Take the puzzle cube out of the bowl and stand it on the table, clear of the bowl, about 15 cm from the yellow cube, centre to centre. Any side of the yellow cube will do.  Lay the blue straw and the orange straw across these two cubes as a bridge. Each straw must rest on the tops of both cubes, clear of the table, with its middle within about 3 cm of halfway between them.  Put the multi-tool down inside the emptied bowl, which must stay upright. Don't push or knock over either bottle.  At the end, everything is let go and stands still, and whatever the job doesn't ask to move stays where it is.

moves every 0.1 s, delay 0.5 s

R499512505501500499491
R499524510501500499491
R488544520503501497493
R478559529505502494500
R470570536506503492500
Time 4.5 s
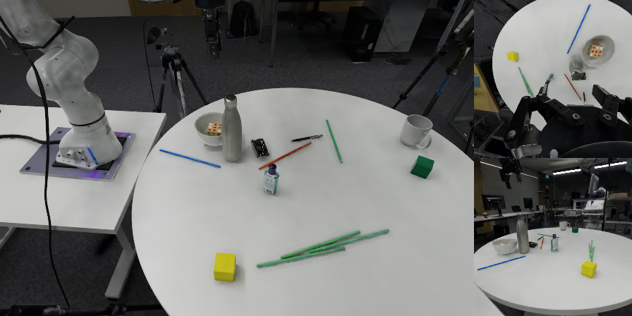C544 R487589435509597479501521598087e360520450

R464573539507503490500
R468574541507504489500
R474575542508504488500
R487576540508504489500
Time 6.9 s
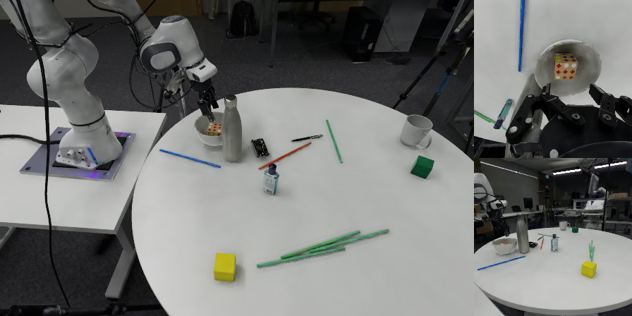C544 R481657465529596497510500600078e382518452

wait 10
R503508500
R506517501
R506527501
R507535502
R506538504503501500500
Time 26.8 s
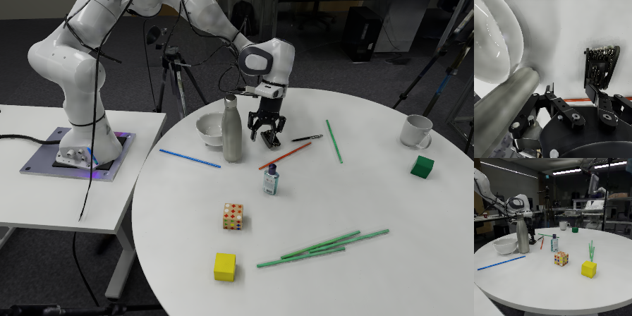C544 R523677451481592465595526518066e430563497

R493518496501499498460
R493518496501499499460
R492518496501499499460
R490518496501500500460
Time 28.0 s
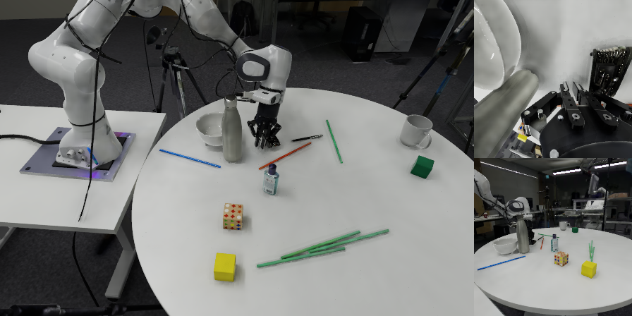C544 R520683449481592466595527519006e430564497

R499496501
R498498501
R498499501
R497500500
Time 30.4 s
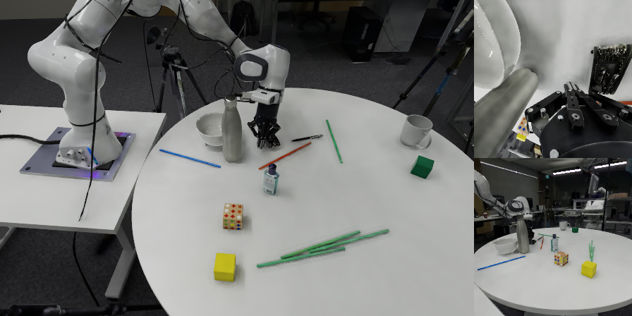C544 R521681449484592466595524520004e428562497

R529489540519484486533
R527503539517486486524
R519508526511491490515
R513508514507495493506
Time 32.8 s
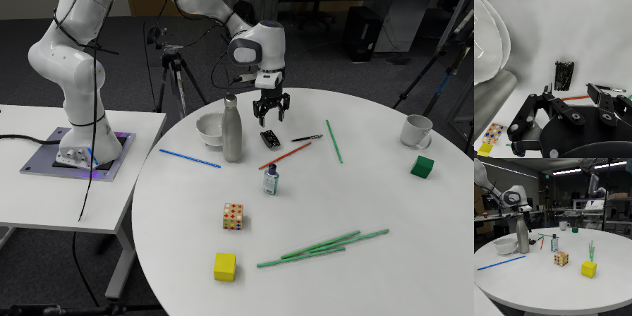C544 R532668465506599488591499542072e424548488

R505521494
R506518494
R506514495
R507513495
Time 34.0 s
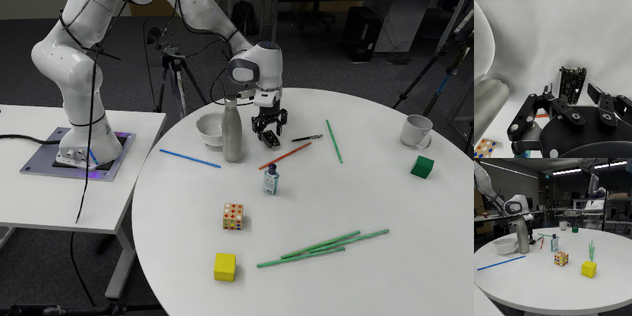C544 R531682462506599488591499541069e430554488

R501506497499500501460
R500506497499500501460
R500506497
R500506497
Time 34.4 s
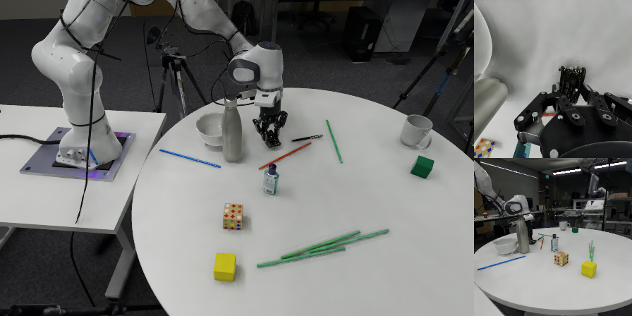C544 R533682462507599488591499541044e430554488

R500506497
R499506497
R498505497
R497504497
R497504497
R497504497
R497504497
R497504497
R497504497
R497504497
R497504497
R497504497
R494491497
R491478497
R489455500
R487432504
R474422523
R461421541501502502490
R443435552502503502490
R431450555502503502490
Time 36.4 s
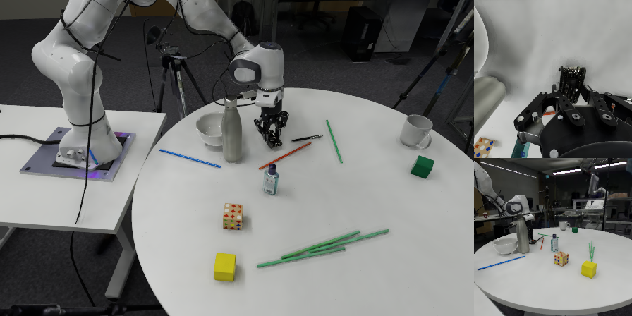C544 R534682461507599487591499542044e430554489

R416468542502503502490
R406480528503503503490
R402491505503503503490
R410496491505502501490
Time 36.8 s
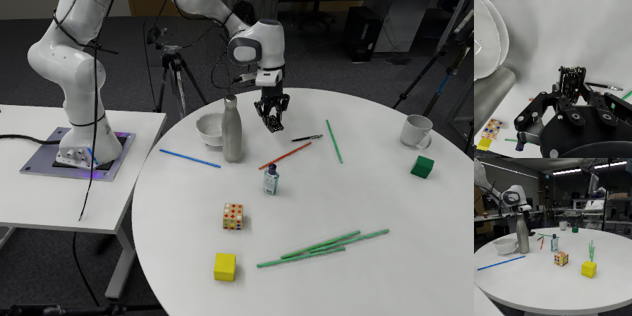C544 R531661469508598484590499544044e419544489

R425504489507502502490
R433513485509501503490
R447517490509501504490
R448519481507501503490e476489477
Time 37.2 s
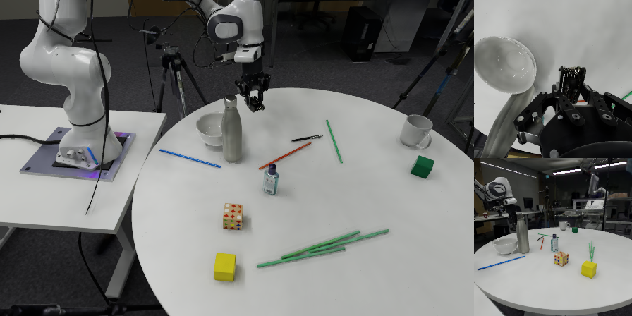C544 R511653479508598481590501543044e402533485

R456520478505501501490
R462519475503500500490
R476512481
R487506489
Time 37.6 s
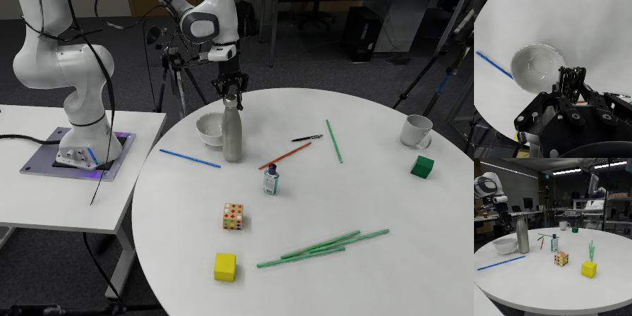C544 R495652474508598481591501542044e391524474

R496501497
hold
hold
hold
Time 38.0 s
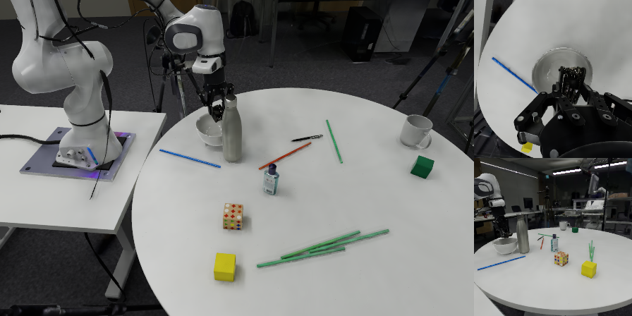C544 R481658466504599486591502541044e385522470

hold
hold
hold
hold
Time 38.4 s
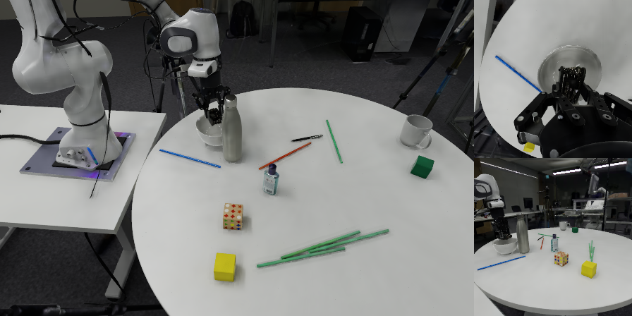C544 R480658465505599485591502541044e384522471

hold
hold
hold
hold
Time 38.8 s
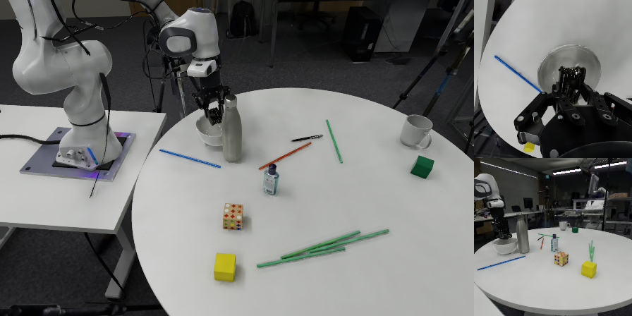C544 R480658465506599486591500541044e383522470

hold
hold
hold
hold
R504508500
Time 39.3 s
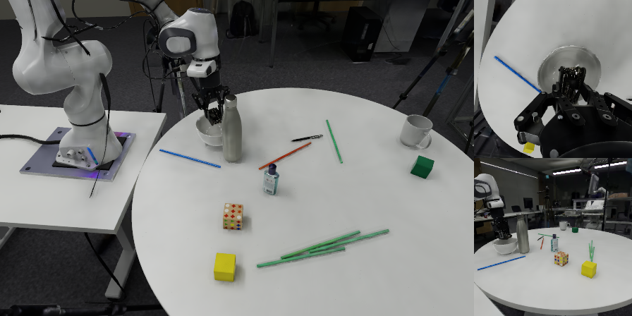C544 R479658465506599486591500541044e383522470

R508517501
R508529501
R507538503
R505538506503502500490
R503536506503502500490e534512512
R500533504e527513521
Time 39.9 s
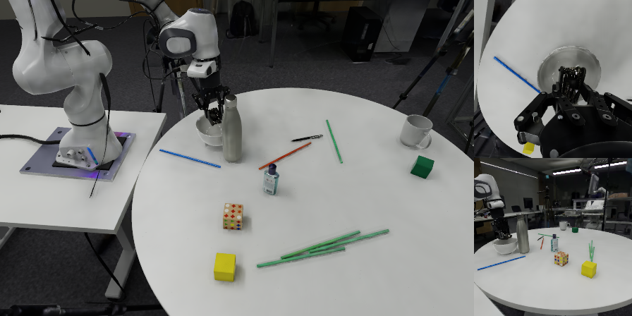C544 R480660465506599486591500542044e386522469

R495532501
R493528496497501502490
R493524495497500502490
R493519495497500502490
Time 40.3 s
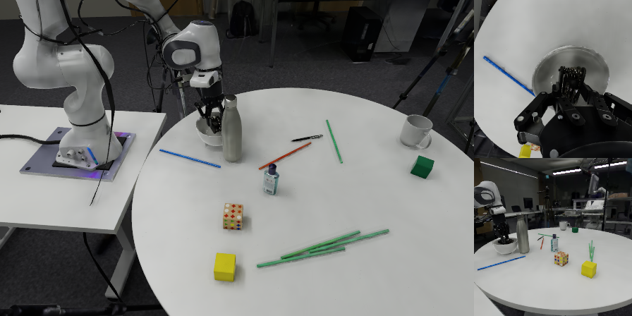C544 R481668465507599486590500543044e395522466

R494516495498500502490
R493514496498500503490
R493513496499500503490
R493511496499500503490
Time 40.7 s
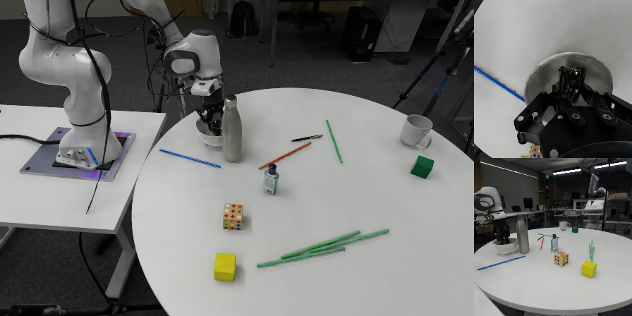C544 R482675467508599489591497541044e401525470

R493510496499500503490
R492509496498500503514
R492509497498500503514
R492509497498500503514
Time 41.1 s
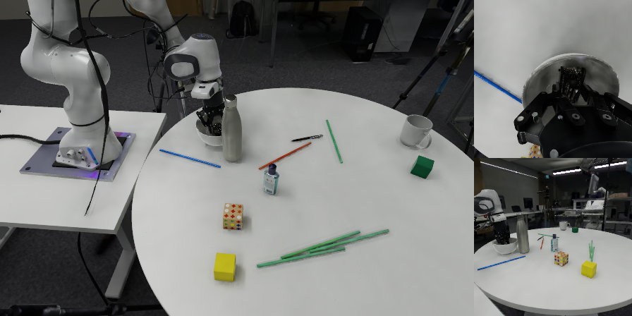C544 R482677467509599488591497541044e402527473

R492508497498500503508
R493507497
R495505498
R496503499
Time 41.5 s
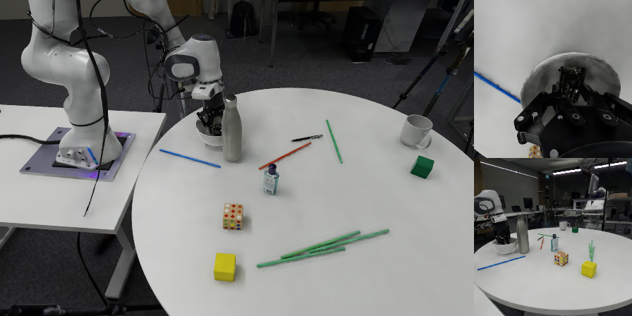C544 R482678466509599488591497541050e403527473

R497501500
R498499501
R499499501
R499498501
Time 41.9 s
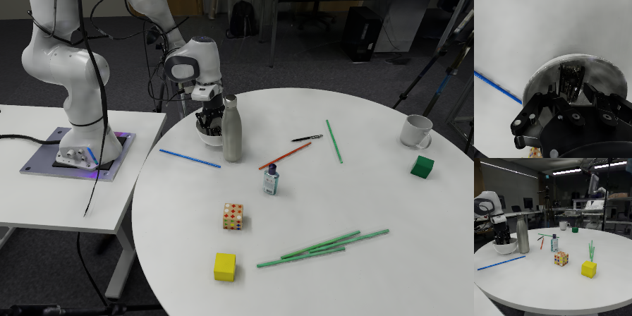C544 R481679466507599487591499542058e404528474

R500498501
hold
hold
hold
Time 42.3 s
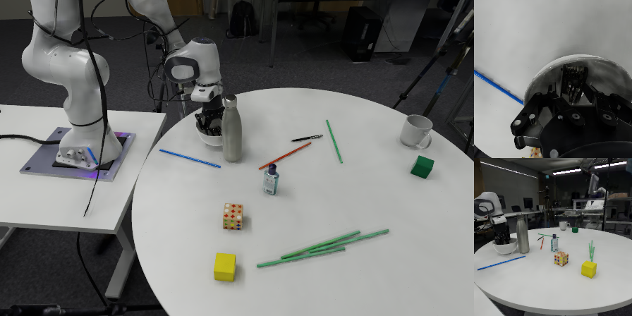C544 R480680465506599486591500542058e404528475

hold
hold
hold
hold
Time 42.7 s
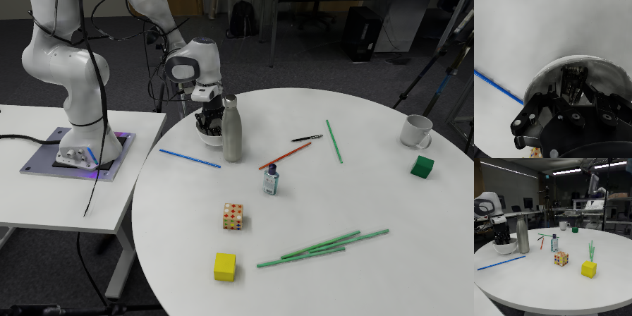C544 R481680465506599486591500542058e404528475

hold
hold
hold
hold
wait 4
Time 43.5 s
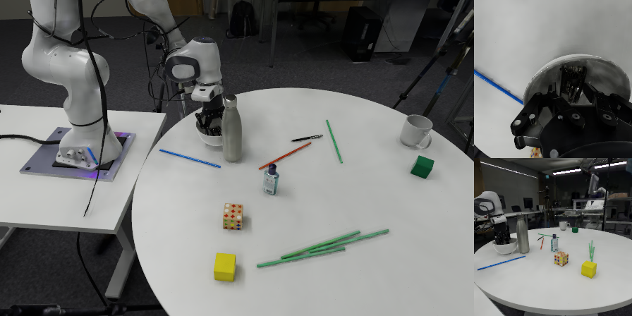C544 R481680466506599487591500541058e404528474

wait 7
R497487499
R494475499
R493453501
R492437506504501500500
R482436497507494504500e429482480
R475435485510486507500e420488494
R467442473512474508470e419493501
R462446465517464508470e419496505
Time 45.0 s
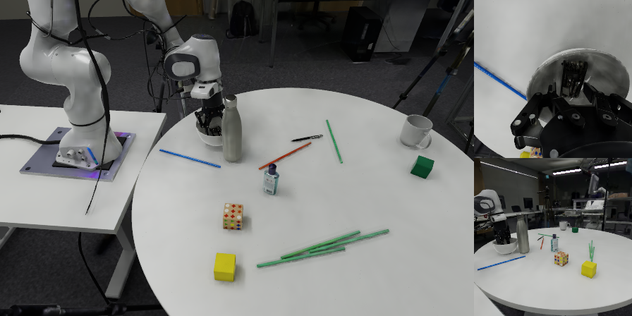C544 R481674463507598483591501542058e399526472

R460454461520456506473e426498504
R459463459523450504483e438499503
R463481459525448501492e462498495
R466497458526448499500e487496485
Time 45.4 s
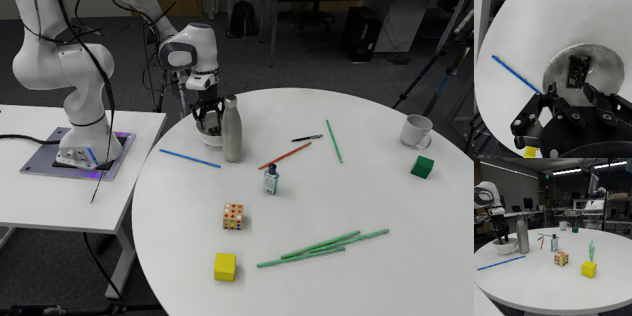C544 R474667460500599485590506544055e389522467

R474511467522455497500e506496481
R482521476519463496500e521496476
R496516486513476495500
R511507494507487494500
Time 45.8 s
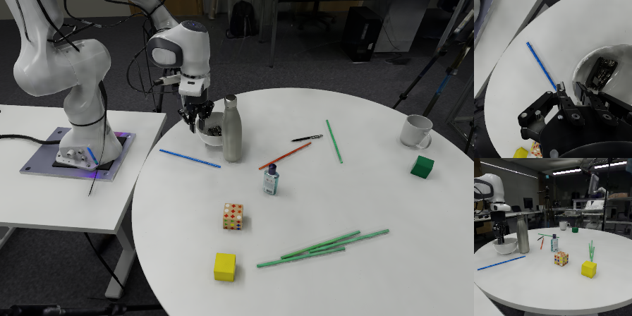C544 R461662449490600498572508569028e380520465

R524497496502494492500
R529492496500497491500
R531489494499499490500
R531489494499499490500
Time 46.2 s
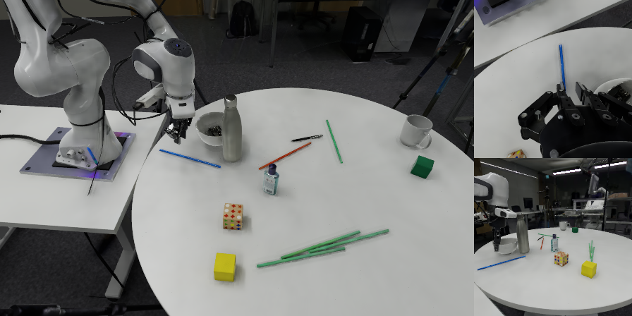C544 R449666441485598512545496589028e379519462

R526489495499500492500
R517492496499500495500
R508495497
R502498499
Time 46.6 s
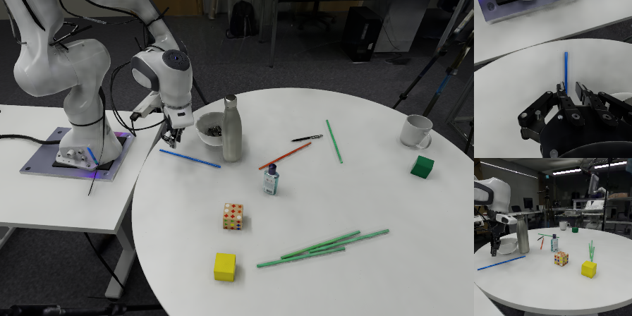C544 R447669441483597516539491592028e383519458

hold
R498500500
R497501500
R497501500
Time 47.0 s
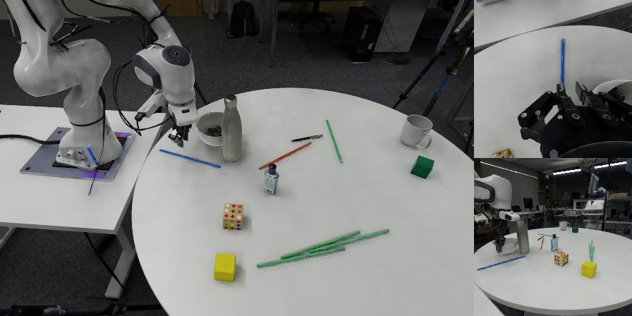C544 R454667440490598516538489592028e383519459

R497501500
R497501500
R497501500
R498501500
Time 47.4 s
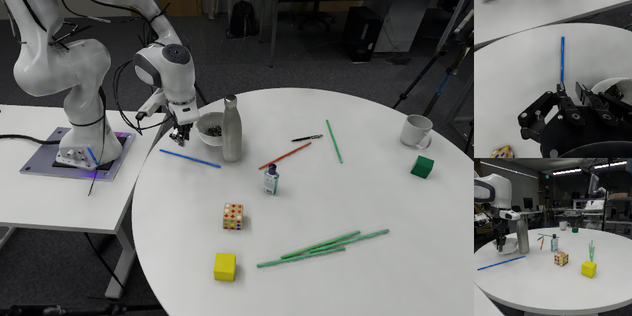C544 R454667440490598515537489592028e383519459

hold
hold
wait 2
R503509500
R506518500
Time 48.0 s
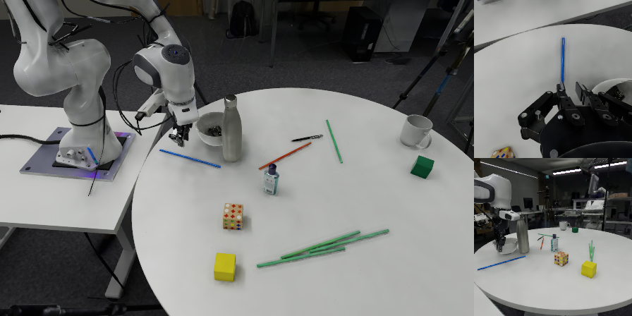C544 R453667440490598515538490592028e383519459

R504529501
R502537502
R498539504
R497537505
R497532506
R498526506
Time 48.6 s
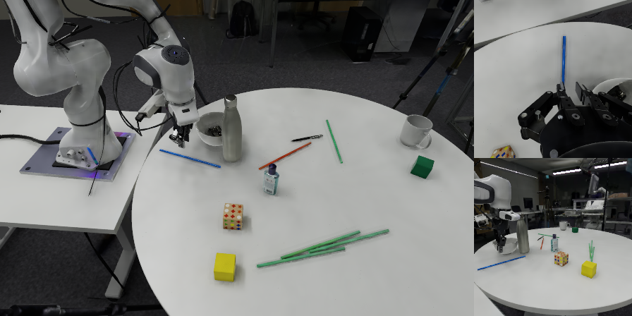C544 R454669439491599514537490592028e386519457

R499521506
R499517505
R500513503
R500511502
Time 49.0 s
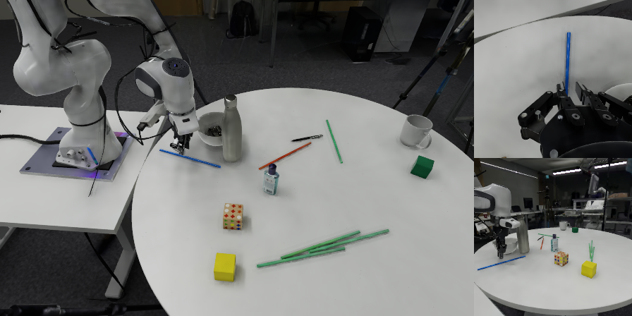C544 R453677440491599514537490592028e393519450

R500510501
R500510501
R500510500
R499510500
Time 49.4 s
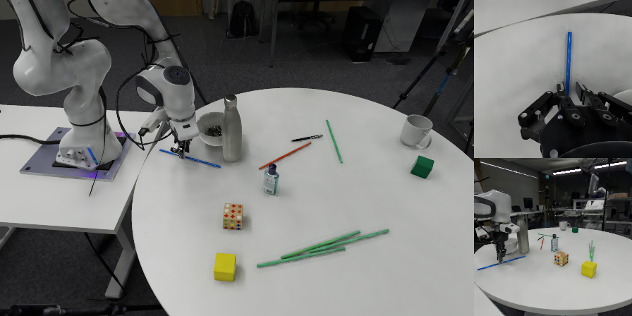C544 R452683441491598515537490592028e400521443

R499509499
R499507499
R499506499
R500505498
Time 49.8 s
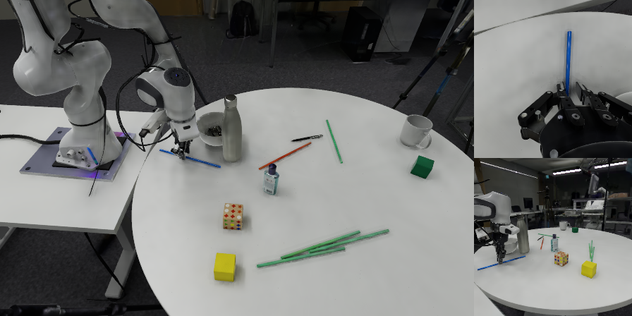C544 R452684442491598515537490592028e401522442

R500505498500500501472
R500505499500500501472
R500505500501500501475
R500505504501500501485
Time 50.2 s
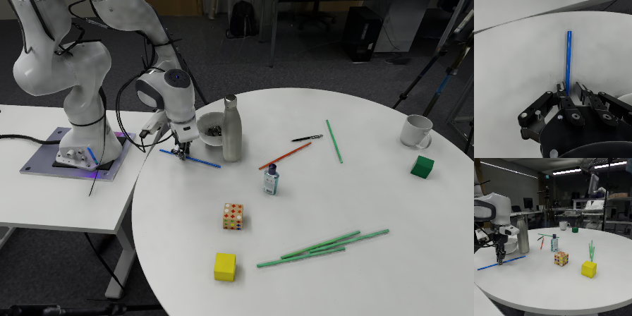C544 R452685442491598515537489592028e403522440

R500501505501500500494e502501497
R500501505501500500494
R500501505501500500494
R500501505
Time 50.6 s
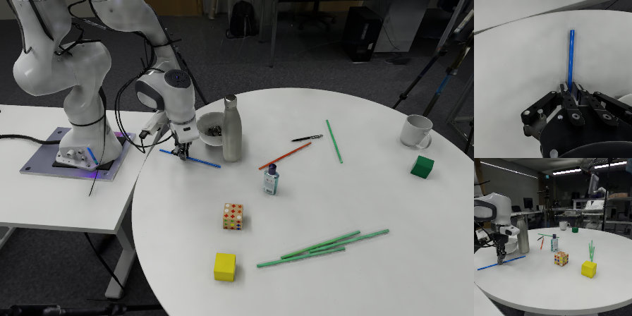C544 R452685440490599514537491592007e403522440

R500501505
R500501505
R500501505
R500501505
